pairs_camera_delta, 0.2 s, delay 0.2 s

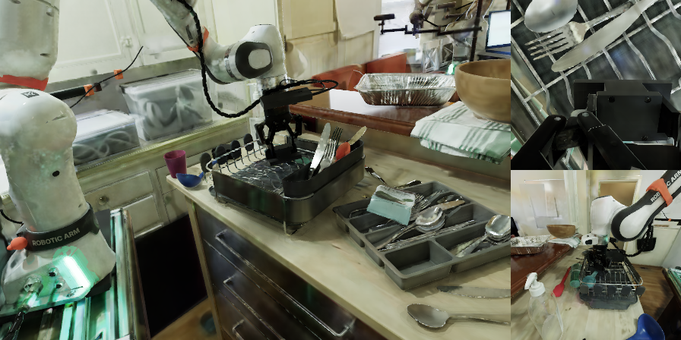R 82 -58 959, 18 93 32, -96 24 -15, 55. Camera 484, -10 -90 -43

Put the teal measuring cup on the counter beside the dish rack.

position x=-7 y=-67 z=-36 rotation rx=-0.1 ry=+0.6 rz=+0.0 grip=-40
